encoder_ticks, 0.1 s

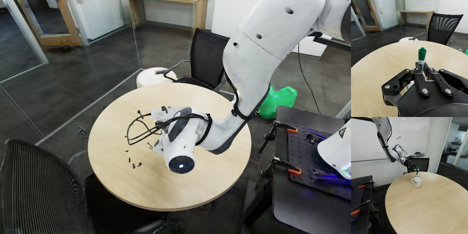R joints 22 49 3 -102 -86 111 -30, 652 63 209, 48 -79 -37, -86 -51 -3, 17. Camera 404 554 741, 29 -66 -70, -92 -40 -1
2302,2608,2077,883,1070,3309,1706,17

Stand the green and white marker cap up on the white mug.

2336,2672,2057,939,1062,3243,1712,0
